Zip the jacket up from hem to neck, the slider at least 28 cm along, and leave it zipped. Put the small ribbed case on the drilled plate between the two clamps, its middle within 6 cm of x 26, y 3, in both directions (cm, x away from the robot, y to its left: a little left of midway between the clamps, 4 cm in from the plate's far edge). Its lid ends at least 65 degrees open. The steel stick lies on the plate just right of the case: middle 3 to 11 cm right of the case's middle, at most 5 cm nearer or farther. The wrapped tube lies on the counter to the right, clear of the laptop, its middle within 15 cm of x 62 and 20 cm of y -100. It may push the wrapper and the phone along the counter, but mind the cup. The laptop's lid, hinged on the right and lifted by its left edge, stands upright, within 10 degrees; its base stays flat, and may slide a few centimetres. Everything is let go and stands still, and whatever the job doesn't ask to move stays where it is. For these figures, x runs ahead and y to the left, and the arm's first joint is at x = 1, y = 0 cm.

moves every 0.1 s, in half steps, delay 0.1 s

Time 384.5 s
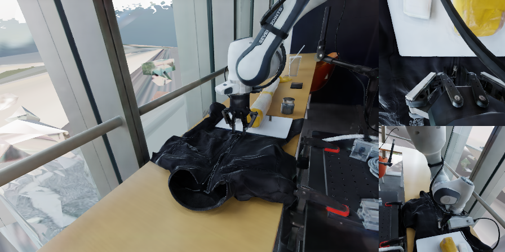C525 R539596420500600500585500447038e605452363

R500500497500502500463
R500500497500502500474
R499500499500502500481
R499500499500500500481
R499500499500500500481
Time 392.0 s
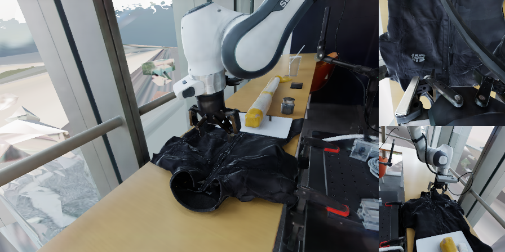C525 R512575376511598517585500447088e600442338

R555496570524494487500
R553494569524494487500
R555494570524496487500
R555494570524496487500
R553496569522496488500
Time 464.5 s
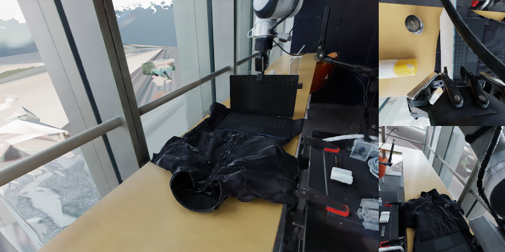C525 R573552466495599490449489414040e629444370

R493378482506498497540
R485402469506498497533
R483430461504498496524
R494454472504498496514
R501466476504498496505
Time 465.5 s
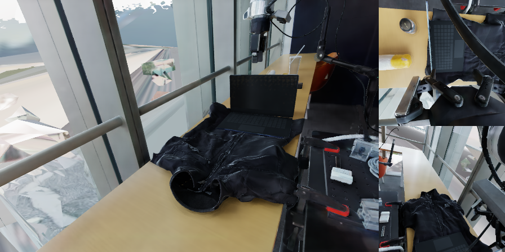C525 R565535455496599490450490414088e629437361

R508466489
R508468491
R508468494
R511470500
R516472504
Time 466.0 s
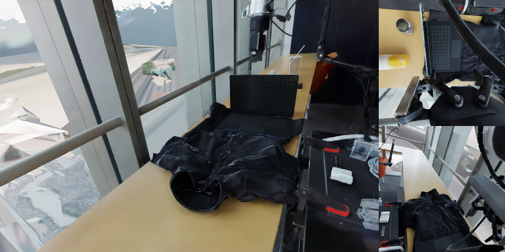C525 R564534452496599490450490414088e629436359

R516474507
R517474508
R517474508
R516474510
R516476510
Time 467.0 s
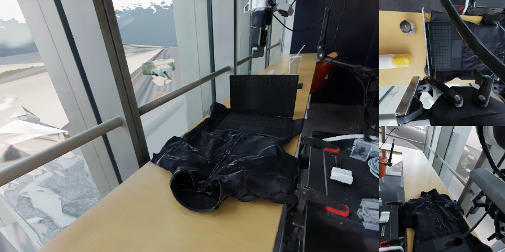C525 R565530453496600493449492414088e630434357

R501502504
hold
hold
hold
hold
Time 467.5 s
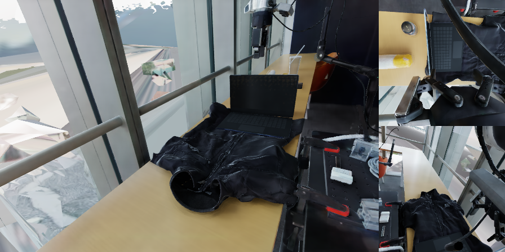C525 R566530453497600493450492414088e630434357

hold
hold
hold
hold
hold
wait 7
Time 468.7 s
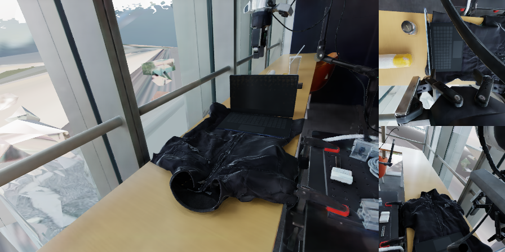C525 R566530453497600493450492414088e630435357

hold
hold
hold
hold
hold
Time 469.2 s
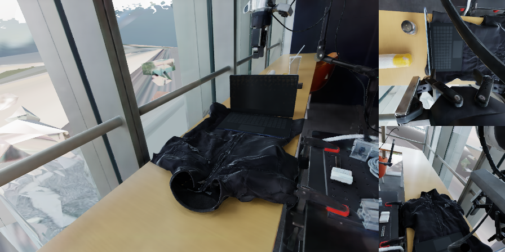C525 R566530453497600493450492414088e630435357

done
